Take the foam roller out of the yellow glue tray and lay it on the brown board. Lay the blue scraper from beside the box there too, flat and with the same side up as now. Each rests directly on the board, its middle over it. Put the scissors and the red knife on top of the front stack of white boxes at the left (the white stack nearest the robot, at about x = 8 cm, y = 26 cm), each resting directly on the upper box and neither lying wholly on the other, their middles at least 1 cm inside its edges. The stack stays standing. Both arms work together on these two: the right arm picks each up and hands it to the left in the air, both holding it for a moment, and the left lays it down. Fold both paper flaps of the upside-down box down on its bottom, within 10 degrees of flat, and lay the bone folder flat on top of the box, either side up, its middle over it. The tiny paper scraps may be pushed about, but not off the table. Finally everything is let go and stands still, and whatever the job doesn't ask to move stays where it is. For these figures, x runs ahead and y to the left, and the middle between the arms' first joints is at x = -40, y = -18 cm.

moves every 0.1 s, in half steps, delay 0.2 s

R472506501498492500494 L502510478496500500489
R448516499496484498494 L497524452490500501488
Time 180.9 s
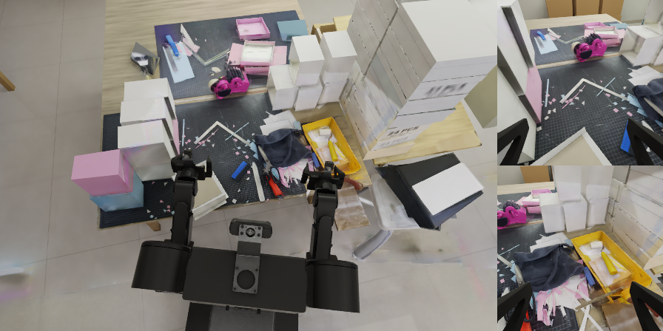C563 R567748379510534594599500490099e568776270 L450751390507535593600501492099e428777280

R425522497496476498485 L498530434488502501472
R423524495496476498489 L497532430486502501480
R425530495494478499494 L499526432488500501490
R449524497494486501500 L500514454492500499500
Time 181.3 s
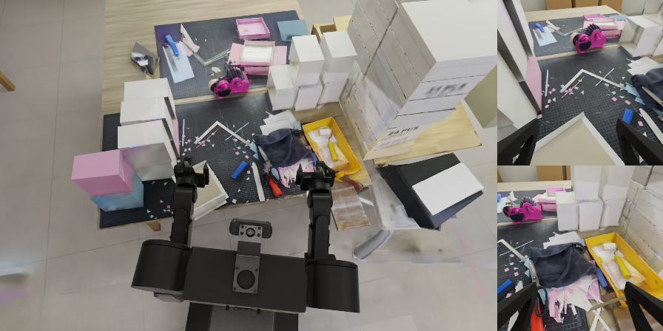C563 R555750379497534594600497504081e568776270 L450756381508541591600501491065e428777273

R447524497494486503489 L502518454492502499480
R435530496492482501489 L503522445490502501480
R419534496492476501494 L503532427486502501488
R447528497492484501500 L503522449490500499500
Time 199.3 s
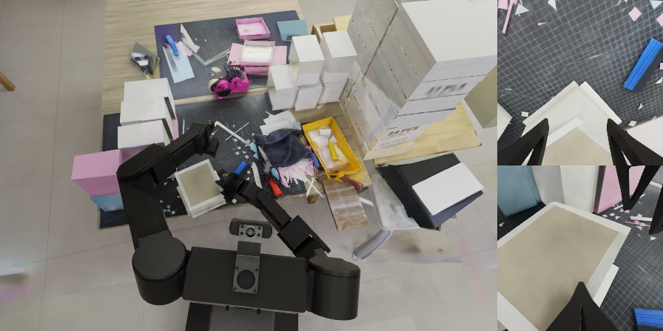C563 R465788378425549545551499586000e562767308 L457788410508600496597491475058e408715354

R502520496 L494562484
R502520496 L496552484
R500518496 L498532484
R499520494 L502522480
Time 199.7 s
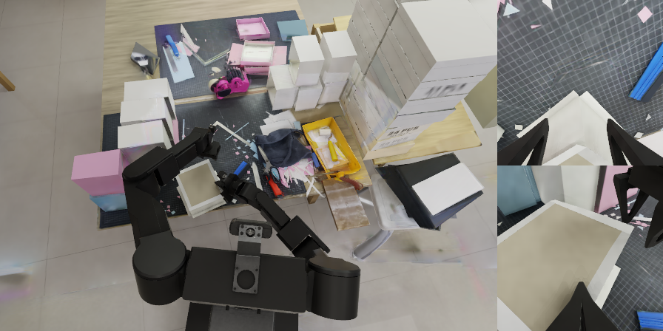C563 R465791379425548545551499586000e562767308 L457797410508600496597491476058e410718354

R501520494 L504510480
R501522492 L502502482e492490501
R501522492 L502498480e490488499
R503522492 L500490482
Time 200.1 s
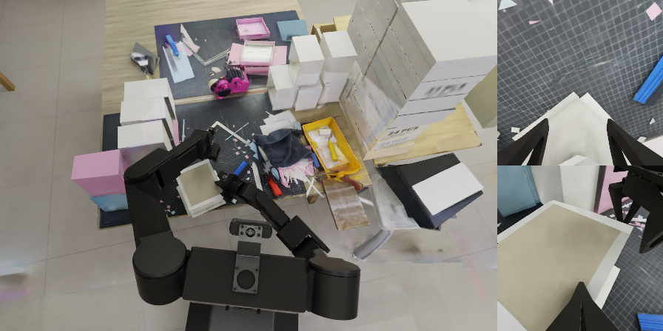C563 R465791379424547545551499586000e562767308 L458799408508600496597492476058e411719354

R503522492 L501482488
R503522492 L503480488
R503522492 L503480488
R505522491 L501480488
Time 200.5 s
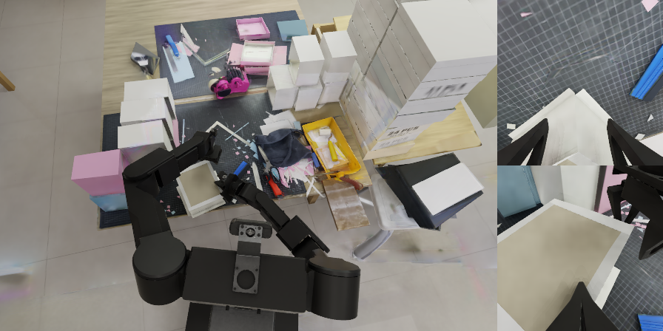C563 R465791379424547545551499586000e562767308 L459797406507600496597492476059e410718354

R505522491 L501480488
R503522492 L497480490
R503520494 L495480490e484478500
R505520491e506498503 L495480488e484476500
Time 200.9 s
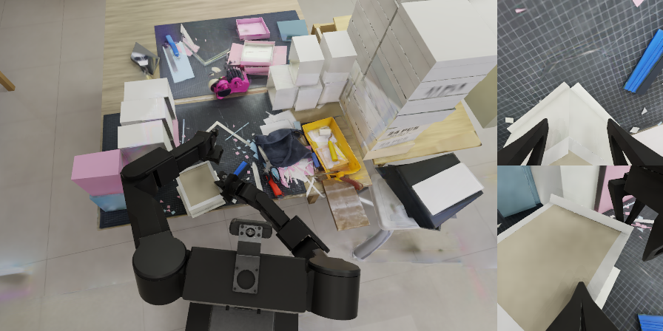C563 R465791379424547546551499586000e561767309 L460794405507600495596492475059e409716354

R505520491 L494484482
R501518492497498494500 L500490478
R505518493497498494500 L501498472
R505518491 L503500472
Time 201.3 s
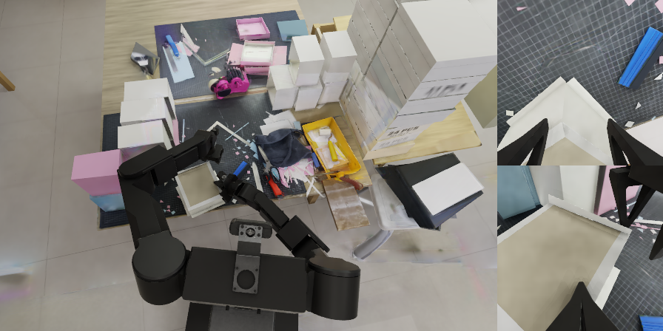C563 R464791379424546546552499586000e561767309 L461791403507600496597492476059e408714354

R505518491 L503508472
R505518491 L503514474
R505518493 L496520478
R505518493 L494526478
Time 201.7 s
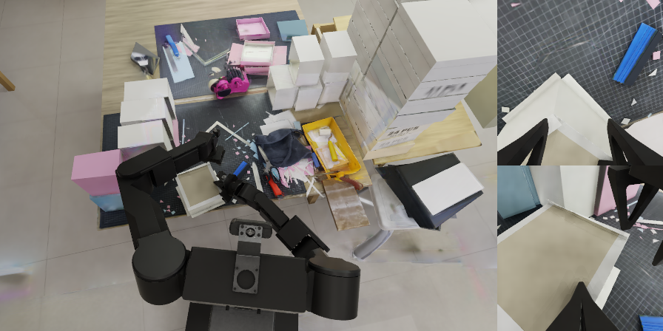C563 R464791379424546546552499586000e561767309 L463790401508600497597492475059e407714354

R505502491 L494526480e498504498
R505488491 L492526483e498502498
R507464491 L492524481
R505442491 L492522481
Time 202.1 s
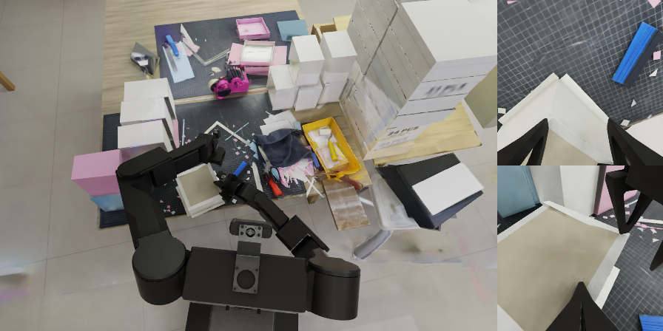C563 R464791379426549545551499586000e561767309 L463791401508600497597492476059e407714354

R513440471505512506500 L492522479
R517442448509524509500 L492522479
R510460439507516509500 L492522479
R511462449507514509500 L492522479
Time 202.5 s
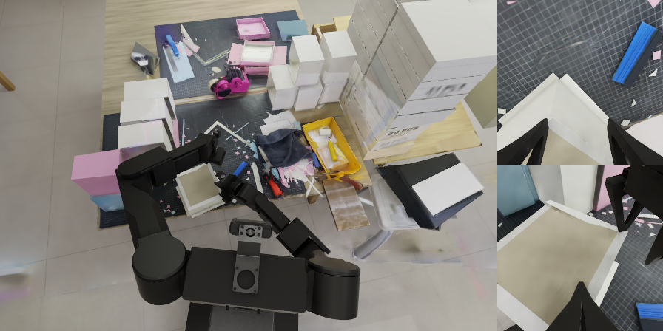C563 R466787373431552550558499581000e562769304 L463791401508600498597492476059e407713354

R517458470511518507500 L492522479
R512462461507514509500 L492522479
R513474465505512506500 L492522479
R511472485507508505500 L492522479
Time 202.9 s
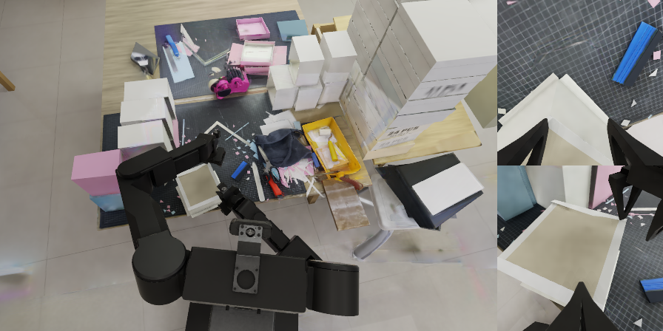C563 R468786363435549558567500574000e561774291 L463791401508600498597492476059e407713354

R507476491507504505500 L492522479
R509484493504506504500 L492522479
R509488491504506504500 L492522479
R507488491505504506500 L492522479
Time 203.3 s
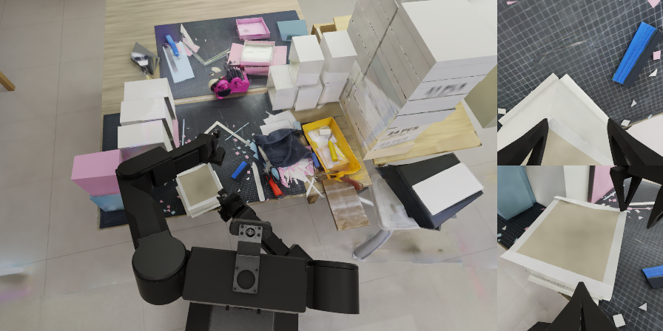C563 R469787359438549561570500571000e561776285 L463791401508600498597492475059e407713354

R508486495507504505500 L492522479
R510486497506504503500 L492522479
R510488495504504504500 L492522479
R510484499504504504500 L492522479
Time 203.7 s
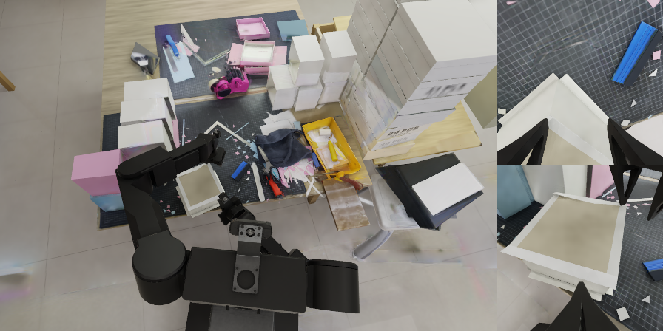C563 R469789357439548563572500569000e560777281 L463791401508600498597492475059e407713354

R508480503 L492522479
R507476507506500503500 L492522479
R507474507506500503500 L492522479
R507476509506500503500 L492522479
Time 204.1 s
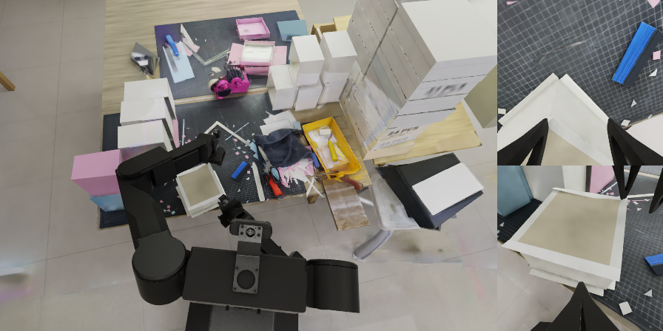C563 R469790356440548564573501568000e560777280 L463791401508600498597492475059e407713354

R505480508 L492522479
R505488506 L492522479
R503492506 L492522479
R502496504 L492522479
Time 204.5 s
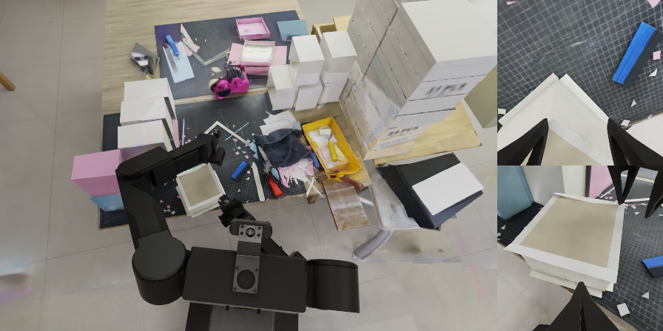C563 R470787356439547565573500568000e561777280 L463791401508600498597492475059e407713354

R500496504 L492522479
R500496504 L492522479
R500496504 L494522478
L494522478
L492522479
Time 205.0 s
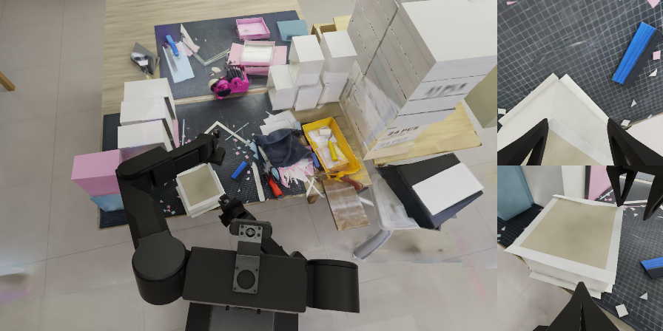C563 R470787356439546565573500568000e561777280 L463791401508600498597492475059e407713354

L490522479
R500516500498502498500 L492522479
R500530502 L492522479
R498542500 L492522479
R498554500 L492522479
R496552502 L492522479
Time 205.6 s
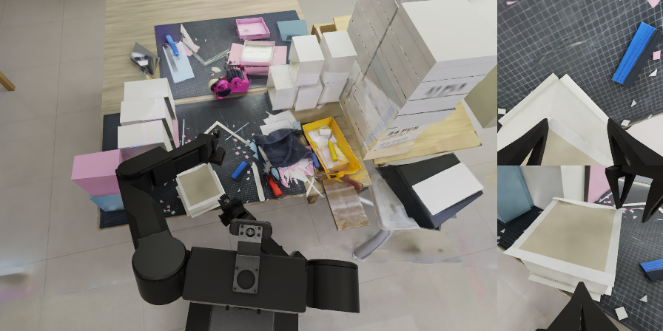C563 R470788357439545566573500568000e561777280 L463791401508600498597492475059e407713354

R494546505 L492522479
R491534511 L492522479
R490522517 L490522479
R484506520 L490522479
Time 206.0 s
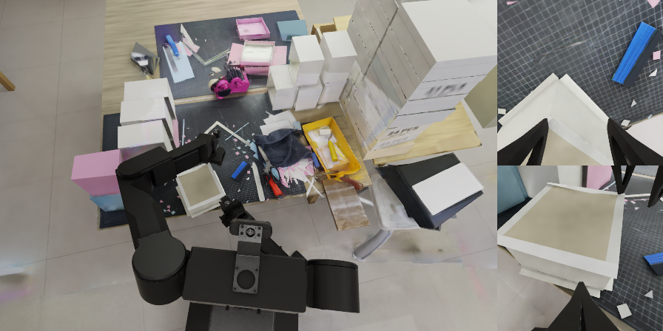C563 R471796358441546566574499568000e561777281 L463791401508600498597492475059e407713354

R483502516 L492522479
R487494511 L494522478
R491490507 L492522479
R493480507 L492522479
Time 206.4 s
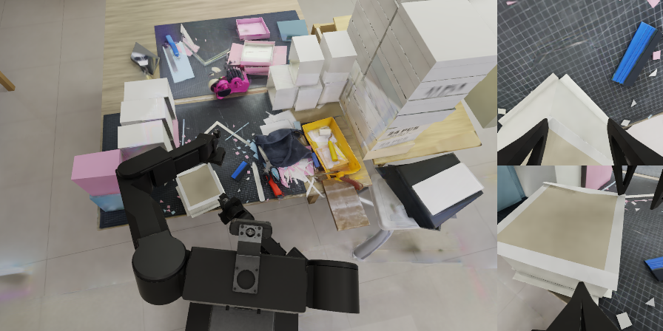C563 R469795361440546566573499568000e560777283 L463791401508600498597492475059e407713354

R491474509 L492522479
R487468509 L492522479
R485466513 L492522479
R483468516 L492522477494498501500
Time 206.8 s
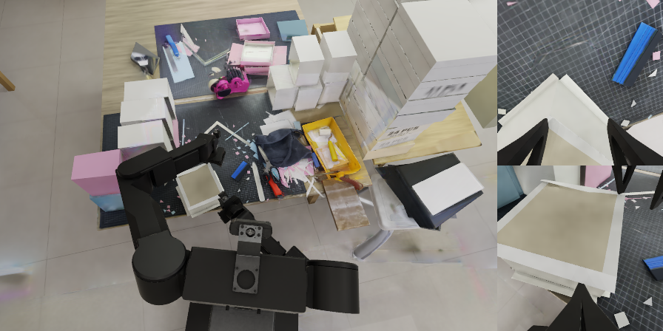C563 R469794362442549564573499568000e559776284 L463791401508600498597492475059e407713354

R484468522 L490522477494498501500
R484474524 L492522477492500501500
R484482526 L492524477492500501500
R484496524e491494529 L496522478494500501500
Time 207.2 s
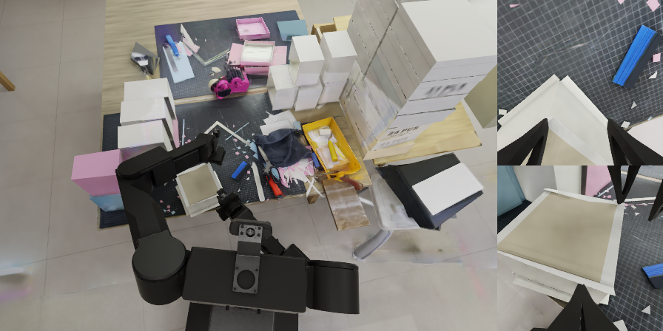C563 R467791364441548564573499568000e558776287 L463791401508600499597492476059e407713354

R486506519e493494527 L494522478
R491524507 L494522478
R492530499 L494522478
R491530495 L494522480
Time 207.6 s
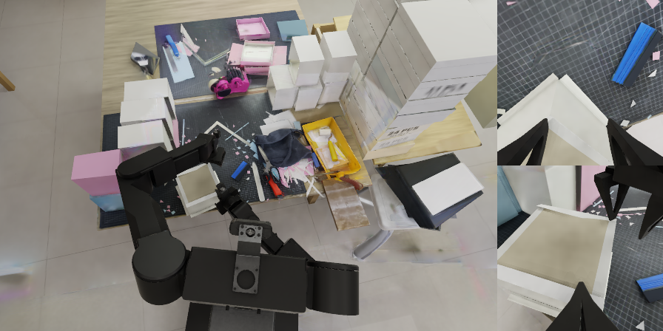C563 R466788369441545566574499567000e557775291 L463791401508600498597491476059e407713354

R491526495 L494522480
R491520495 L495512488
R493522493 L495500494
R493500493 L497482494
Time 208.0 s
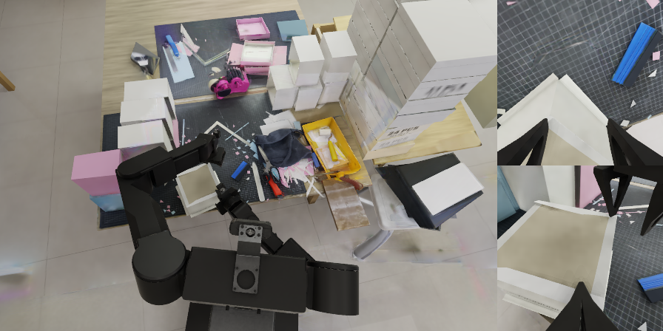C563 R466790369441545567574499567000e557775291 L463791401508600498597491476059e407713354

R495480494e501496512 L495464494
R499462494491502495500e500494518 L489454489508498499500
R504446496491502491500 L483444488522496498500e450468481
R510436499489504491500 L465432475532494499492
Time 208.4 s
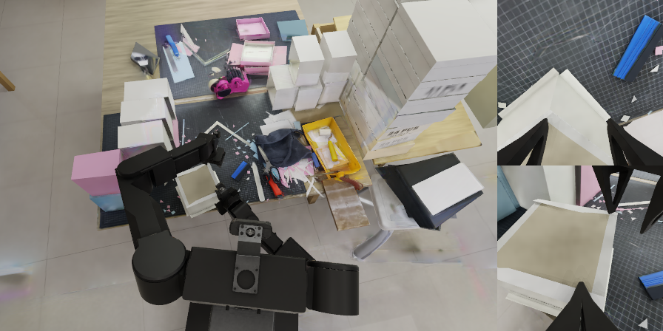C563 R466789368443551564574500567000e557775293 L463788399507600496597493477059e405711353

R510432499487506491500 L464422465536494501492
R502446502494504497500 L479432466530500497490
R492458505500502502500 L493450473518504496500
R496482500 L495462488514500499500
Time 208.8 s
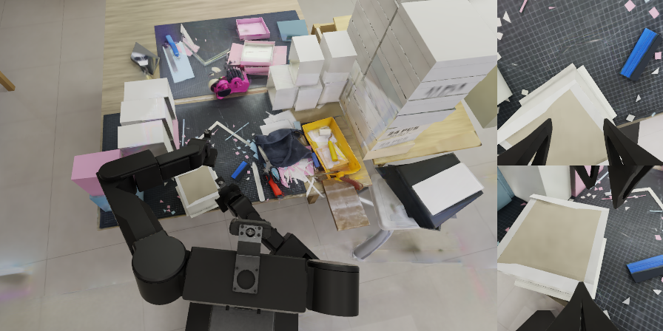C563 R469779368449560561576499565000e556773296 L456778394505598517598498481049e396707348

R498488500e501494514 L491468495512498499500
R496486500498502500500e502494518 L490470497512498499500
R494488499 L488474499510498497500
R496498496 L490474499510498497500
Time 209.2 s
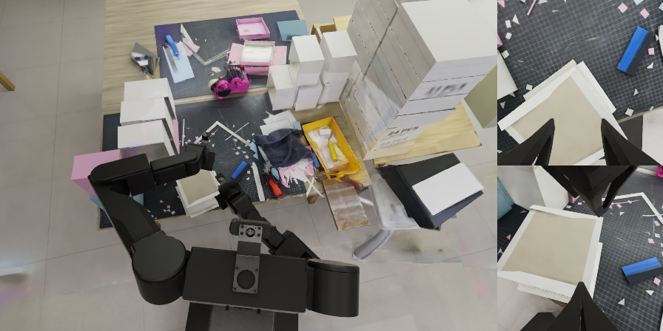C563 R470776369450561562578499563000e556773298 L455774391505597523598500481046e392706346

R495502494 L488474499510498499500
R495502494 L488476497510498499500
R495502494 L490480499508498499500
R496502496 L492484501
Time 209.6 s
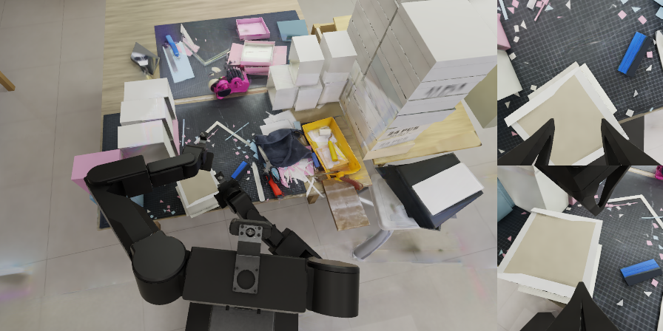C563 R470776369450561562578499563000e556772300 L454772390505596528598500482046e390705345

Re505496508 L494488503
Re505496508 L494488503
L492488505
R507500505 L492488505
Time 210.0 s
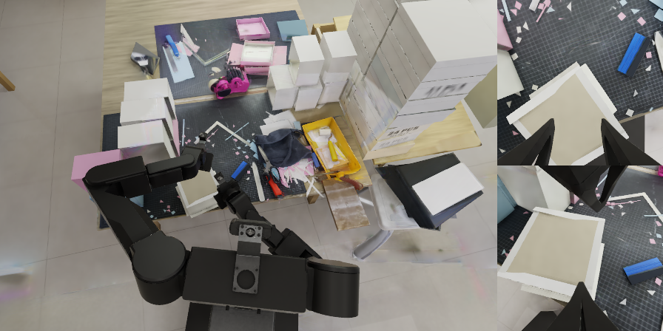C563 R468776367450562561577500564000e556772300 L454771390505596529598500482046e389705344

R506500503 L494490505
R504500502 L498494502
L500496502
hold
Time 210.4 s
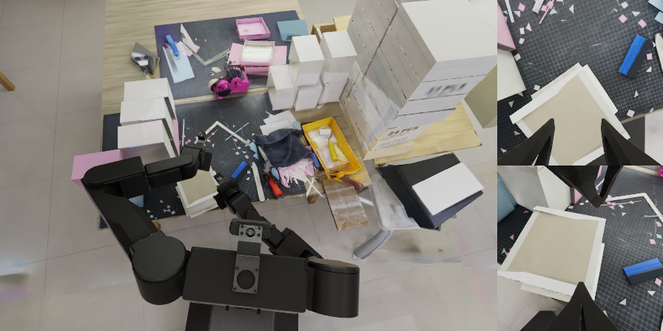C563 R469776368450562561577500564000e556772301 L453770390505595530598500482046e388705344

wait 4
R519508512495504494514
R540516522493510489506
R557522533490516485508
R566528536488518483500
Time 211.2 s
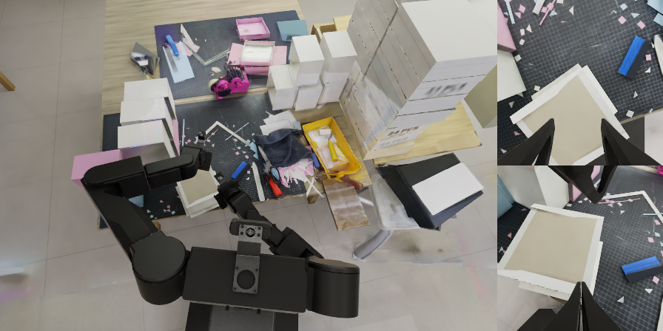C563 R472777369453565560578499562008e557771302 L453770390505595530598500483046e388704343

R558526535490516485500
R560530536490516485506
R564534534488518483506
R562532534488518483500
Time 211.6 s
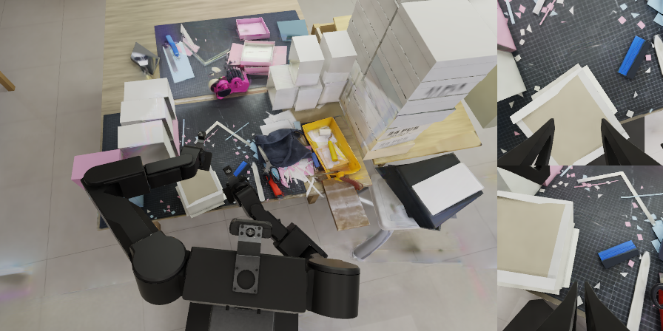C563 R483780375466572560584495554009e560770304 L453770390505595530598500483046e388704343

R562532534488516483506
R564532536488518483505
R562530534488518483500
R561532532488516483506
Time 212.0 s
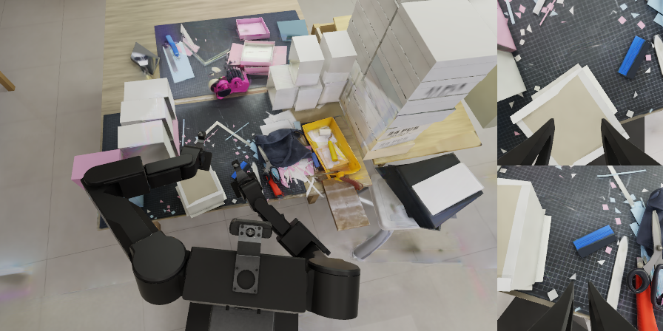C563 R494784381481579558589489544016e563768307 L453770390505595530598500483046e388704343

R564532534488516483506
R565532532488518483500
R557542529489516487500
R542550522491510489500
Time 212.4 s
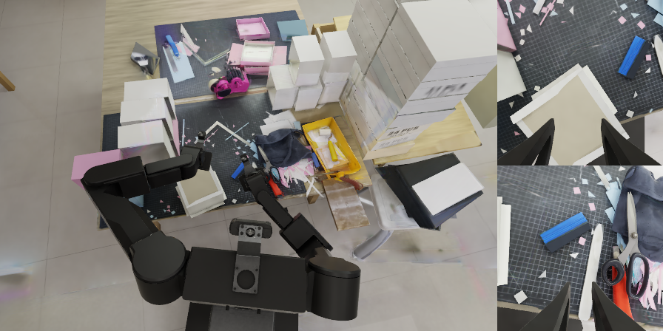C563 R506789387496584553592482536022e564766311 L453770390505595530598500483046e388704343

R538552518491510491500
R529538511493508493500
R517534508496504496500
R509532505
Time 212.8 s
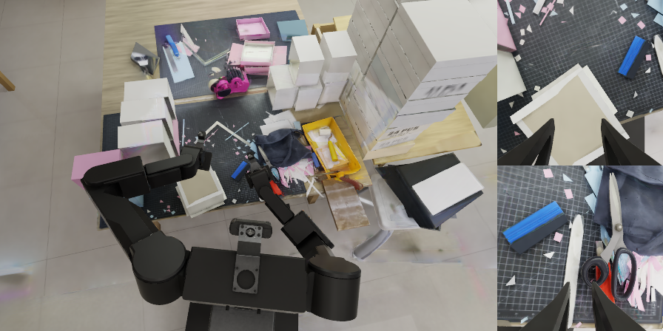C563 R512796391503587550593479531022e565765312 L453770390505595530598500483046e388704343

R508536503
R506532501
R506530497
R502528496
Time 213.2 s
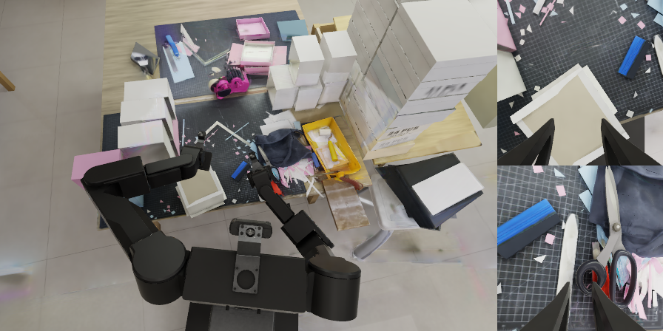C563 R514799393504586551593478530022e565764312 L453770390505595530598500483046e388704343

R502530496
R502530496
R502526496
R499520494
